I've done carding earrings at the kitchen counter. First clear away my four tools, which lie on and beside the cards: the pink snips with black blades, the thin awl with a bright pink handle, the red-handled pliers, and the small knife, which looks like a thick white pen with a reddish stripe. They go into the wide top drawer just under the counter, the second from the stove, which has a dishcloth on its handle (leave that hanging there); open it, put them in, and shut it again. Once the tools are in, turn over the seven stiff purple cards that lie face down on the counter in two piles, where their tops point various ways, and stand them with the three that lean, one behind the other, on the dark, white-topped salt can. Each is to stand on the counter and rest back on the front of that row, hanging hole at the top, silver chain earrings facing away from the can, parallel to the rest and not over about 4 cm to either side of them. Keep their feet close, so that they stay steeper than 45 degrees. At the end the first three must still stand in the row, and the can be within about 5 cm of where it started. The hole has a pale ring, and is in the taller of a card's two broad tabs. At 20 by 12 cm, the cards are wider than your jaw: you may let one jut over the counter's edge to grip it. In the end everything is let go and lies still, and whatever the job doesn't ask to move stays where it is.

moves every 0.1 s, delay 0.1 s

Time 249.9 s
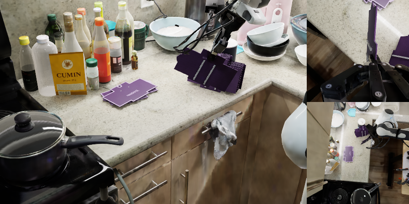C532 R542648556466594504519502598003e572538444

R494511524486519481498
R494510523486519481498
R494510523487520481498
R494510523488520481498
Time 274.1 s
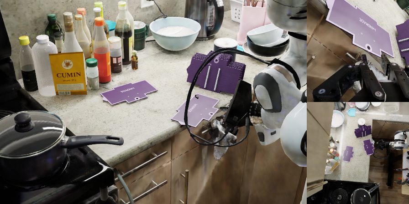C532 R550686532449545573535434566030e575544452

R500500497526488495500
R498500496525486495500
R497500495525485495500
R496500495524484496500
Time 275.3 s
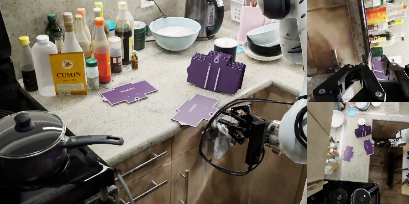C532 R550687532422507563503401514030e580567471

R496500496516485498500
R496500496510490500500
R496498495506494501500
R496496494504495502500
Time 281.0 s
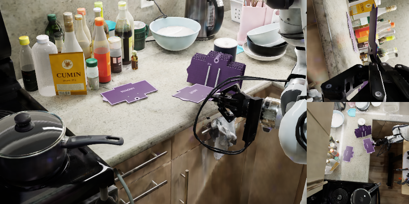C532 R540671537413505549511405529003e579556464

R500478504472497504498
R500479504472497503498
R500478504472497501498
R499479505472497499498
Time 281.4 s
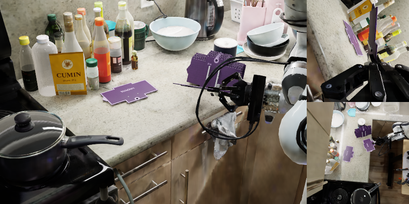C532 R540664538411514543514417555003e580549458

R499478506472497498498
R499479508472497496498
R499480510473497494498
R499482512474498491498
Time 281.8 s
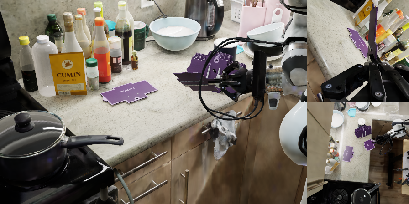C532 R540658538410527533509435576003e579542451

R499483513475499489498
R499485514476500487498
R499486515476501485498
R499488516478503484498
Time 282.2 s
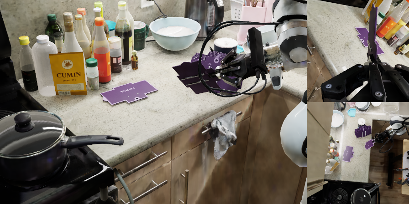C532 R540653540413544522500456590003e578538444

R499490517479504482498
R498491519480506481498
R498492521481507480498
R498494523483509480498
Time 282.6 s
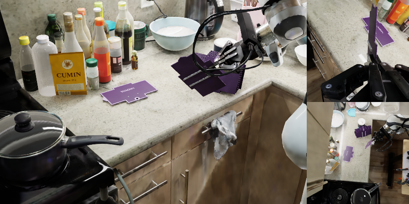C532 R540650543424564513497476597003e576536440

R498496524484510479498
R498499525485511479498
R497501525486512479498
R497503526487513479498
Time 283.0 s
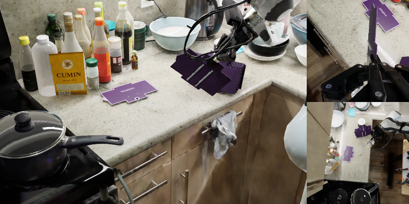C532 R540648547441580508503492600003e573535439

R497507528487514479498
R497510529488515479498
R497513530488515479498
R496514530489516479498
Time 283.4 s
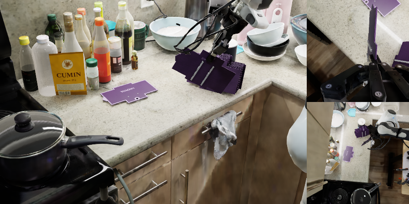C532 R541647552459591504516503599003e569537441

R496514530489516479498
R495513528488516480498
R495512527488517480498
R496512527488518481498
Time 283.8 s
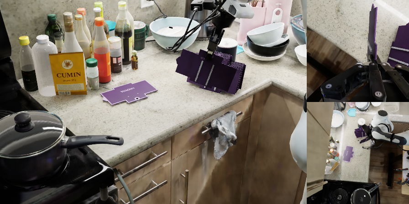C532 R541649557478598499533508594003e563542446

R495512527489518481498
R498515528492513486498
R501519529495507491498
R505524528496503495498
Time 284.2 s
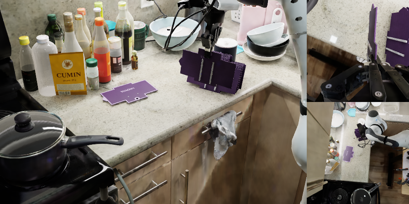C532 R541650563492599494548509587003e557549452

R507526527497501497498
R505529524497500499498
R501529520
R496528516
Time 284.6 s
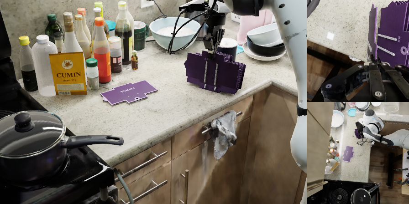C532 R546656569496600493550508586003e556555457

R491523512498499502498
R489520511498499503498
R489518510498499504498
R489517511498499504498
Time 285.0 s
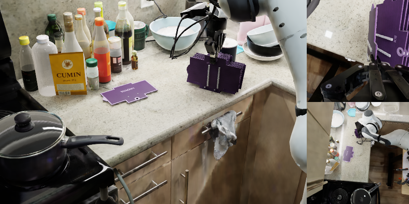C532 R548660571498600493551507586003e555559460

R489516509498499504498
R490516510498498504498
R490515510498498504498
R490515510498498504498
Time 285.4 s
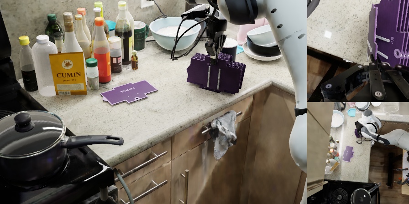C532 R549662573498600493551507586003e556561462

R489514508498498504498
R488512505498498505498
R487511504498498505498
R487510503498498505498
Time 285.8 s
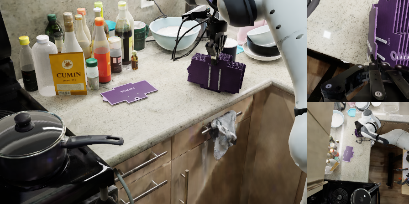C532 R549663574498600493552507585003e556562463

R487510503498498504498
R487510502498498504498
R490509502498498503498
R494507502498498502498
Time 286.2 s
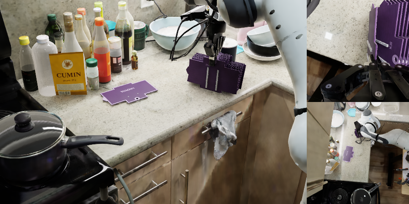C532 R547664574495600492551509586003e556564464

R497503502
hold
hold
hold
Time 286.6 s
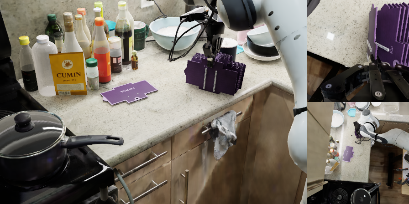C532 R546665575494599491549511586003e556566465

hold
hold
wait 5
R500500498500500500514
R500499498500500500512
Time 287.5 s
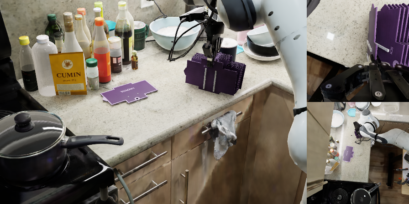C532 R546665575494599491549511586005e556566466

R500499498500500500510
hold
R502487500
R503474501
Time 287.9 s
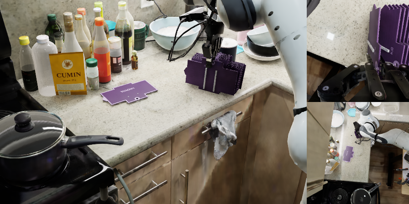C532 R546665575494599491549511586015e556565465

R497464491503503498500
R493456483506505496500
R488465470507507494500
R484479461509509493500
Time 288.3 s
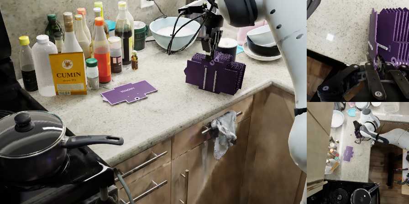C532 R543656574496600494551507586015e555560461

R481494458509510494500
R480503458509510494500
R480508465509510495507
R479508473509510495507
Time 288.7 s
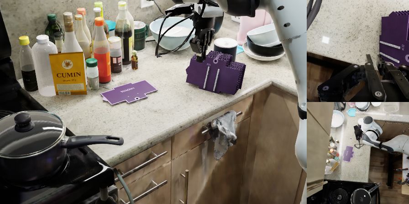C532 R534656564501600502558498582017e550551450

R477509482509510496513
R475510489509509497508
R472511495509509498514
R470512499509509499508
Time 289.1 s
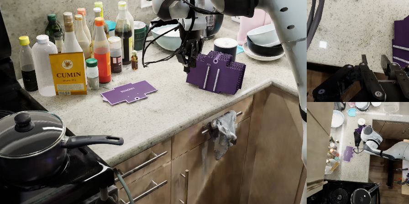C532 R524661558503600507564492577033e546550445

R469513503508510499514
R468516506508510500508
R466518507507510501514
R463518509506510502508
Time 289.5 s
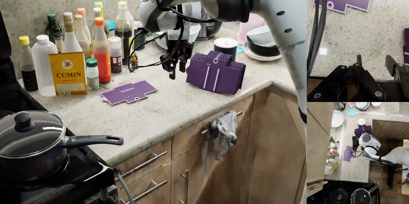C532 R515665556504599511569489572049e542551443

R460518510505510504514e473524501
R458517512505510505508e472527501
R457517513504510505514
R458517514504510505508
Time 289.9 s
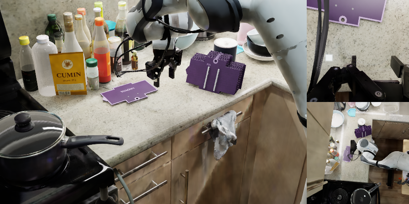C532 R502672554500599512576492565066e535557443

R458517515504510506514
R458517515503510506508e475533503
R459517514502509507514e476534503
R462515513502508506508
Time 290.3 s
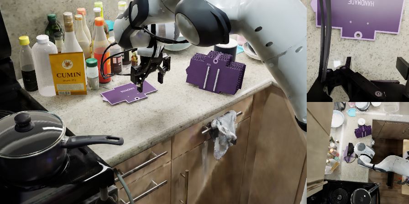C532 R490677555494599513581498558083e530563444

R468513512502507504506
R478507511502505502500
R488507511502504501500e485523499
R493508511501503500500e485522498
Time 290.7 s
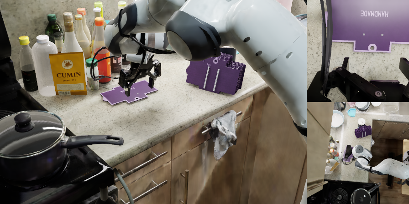C532 R483682555491599513584501555089e526569444

R496509510
R496510509
R496509509
R497507509e489518497
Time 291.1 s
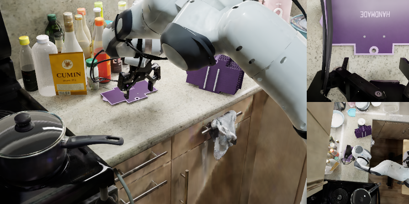C532 R483685555491599513585501553089e523573443

R497506509e488518496
R497505509
R496504508
R495501507
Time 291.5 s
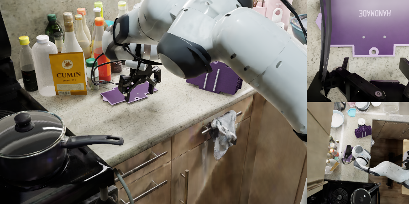C532 R483688556491599513585501552089e521576443

R496498507
R496496507
R497496507
R497496507
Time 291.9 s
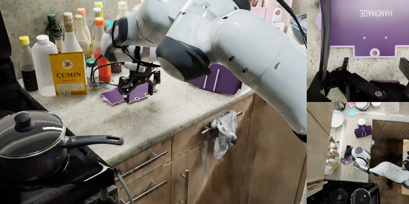C532 R483688556491599513585500553089e521577443

R497497505
R498499504
R499501502
hold
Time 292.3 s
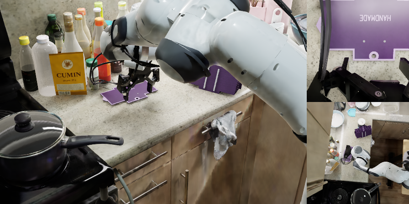C532 R482687557492599514585500553089e520578443

hold
hold
hold
hold
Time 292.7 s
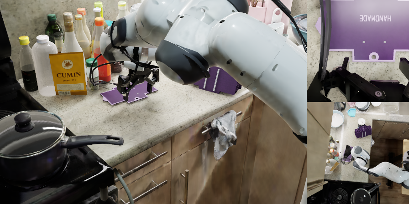C532 R482688558492599514585499553089e520578443

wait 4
R500506500
R500512501
R500512502
R500511502
R499507503e496509499
R498504503e496508499
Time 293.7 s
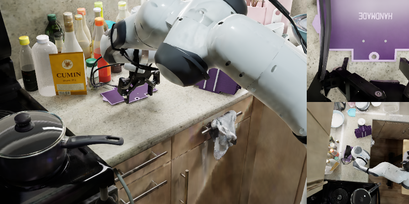C532 R483690557492599514585500553089e520580443

R499503503
R499502502
R499502501
hold
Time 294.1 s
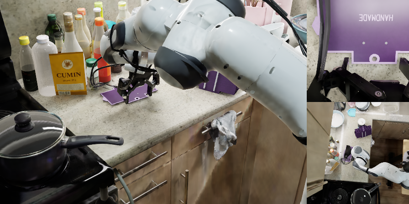C532 R482691558491599514585500553089e519581443

hold
hold
R501500500500501500478
R501501500500501500478
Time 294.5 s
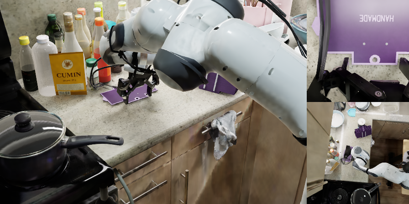C532 R482691558492599514584499554085e519582443

R501501500500501500481
R500501499500500500488
R500479499500500500488
R500458499500500500488
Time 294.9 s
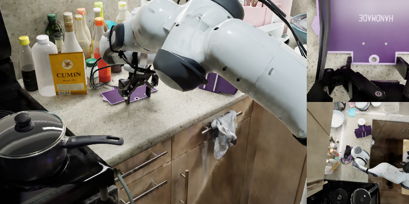C532 R482690558492599514585499553079e519581443

R500459499
R500468496
R502483494e502487494
R505494493e501492495
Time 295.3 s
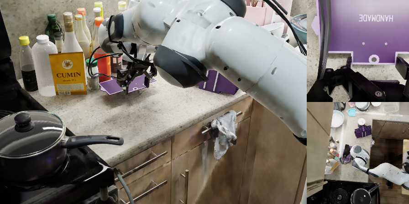C532 R481681560491598515584500554079e519578441

R505498493
R504499494
R504499495
R504498496
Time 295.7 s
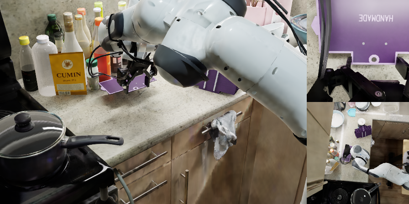C532 R482681559492599514584499554079e519578441

R503497497
R501496498
R500496499
R500497500
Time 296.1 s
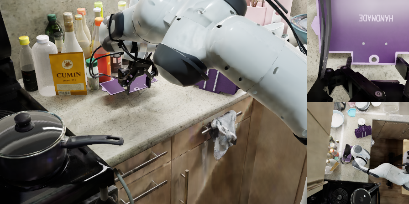C532 R482680558492599514584499554079e519577440

hold
hold
R499502501
R499502501
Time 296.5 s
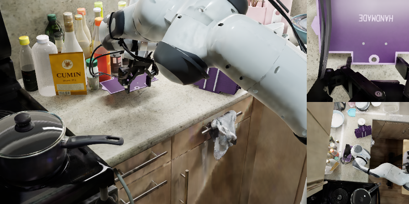C532 R482680558492599514585500553079e519576440

R499502501
R499502501
R499502501
R499502501
R499501502
R499501502
R500501502
R500501502
R513501497501497500490
R527502492500495500490
R539503485500491500490
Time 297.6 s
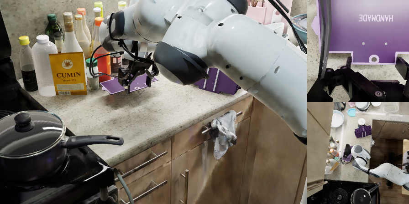C532 R485681558492599515584498554079e519575440

R544501479499489501490
R544498475499488503490
R542496473499488504490
R541496472499488504490
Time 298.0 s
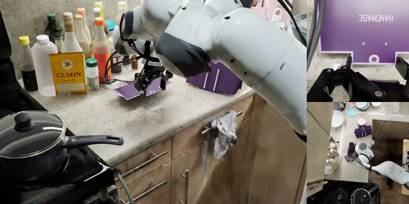C532 R499683555494599514579496561079e521570438

R541496472499488504490
R540496472499488504490
R540496473499488505490
R540496474499488505490
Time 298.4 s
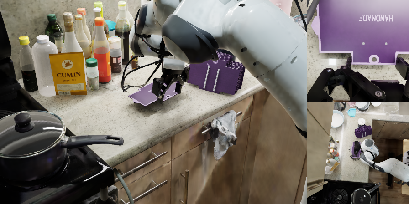C532 R513684549493599512572496569079e525563437

R541495476500488505490
R542495478500489505490
R542495479500489505490
R542495480500489505490
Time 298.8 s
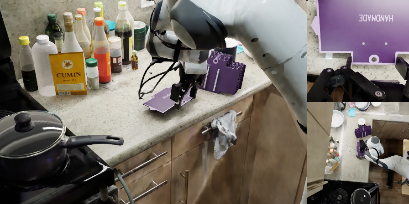C532 R526685542492599510564497577079e530557436

R542494481500489505490e532472503
R542494482501489505490e534472504
R542494482501489505490
R532505485501491505490
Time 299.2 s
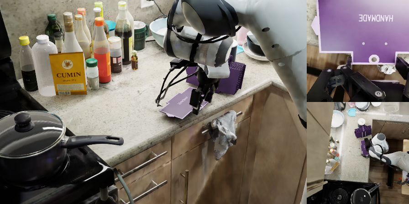C532 R539686537490599509556498583079e535552438

R521515489501494505490
R510514495501496504490
R505509500501498503490
R503502504502499502490
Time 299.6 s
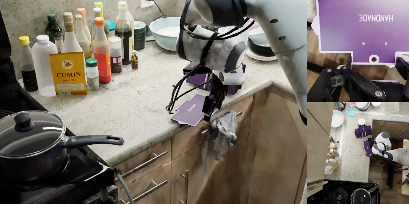C532 R544690533488599507552500585079e539550439

R502499506
R503499505
R504499505
R504499505
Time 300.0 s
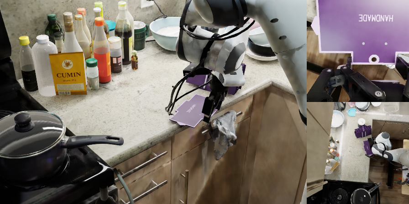C532 R543690533487599508552500586079e539550440

R504500504
R503500502500500501514
R501501501500500500510
R499501501500500500510
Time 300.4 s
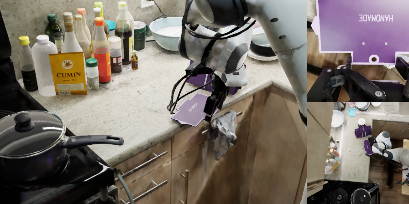C532 R545690534486599509552499586087e540550440

R498501500
R506492496
R513483491
R514483491504494502500
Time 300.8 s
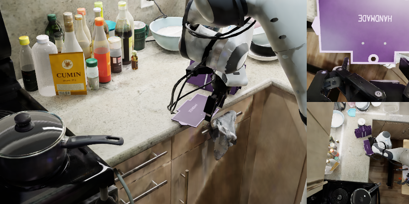C532 R546690534486599510552499585089e541549440

R510484490509488505500
R505487489513483508500
R502489489515482509500
R501490490516481510500
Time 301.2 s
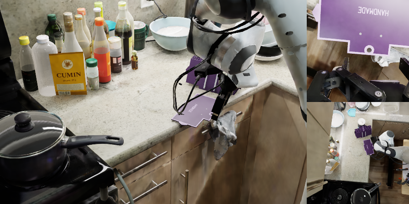C532 R549688533480596519540491591089e545546440

R500489491517482510500
R500489492517482511494
R500489493518482510494
R499489494518482511485
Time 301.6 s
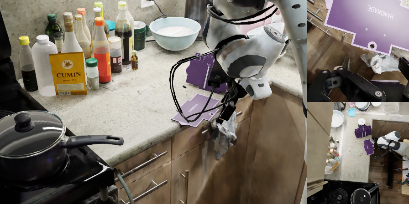C532 R551687532468590531525477594082e552543441

R496490494518482512489
R496490494519483512481
R496491495520483512489
R497492495520484512480
